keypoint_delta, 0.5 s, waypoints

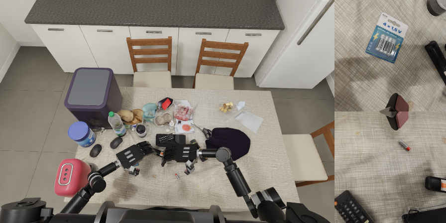R 100 1265 259, -53 39 -75, -40 67 63, 113, tips -36 85 166, 54 205 223, 49 232 198, 53 252 166. L -181 1281 281, 77 50 -40, -14 -47 -87, 115, tips -32 -93 163, 49 -213 208, 42 -241 185, 42 -259 153. Camera 1371, 0 88 47, 100 0 0

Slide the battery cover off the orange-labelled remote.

R500500500498503503502497497t500500500i500500500m500500500r500500500 L507507494506499509499496501t500500500i500500500m500500500r499500500
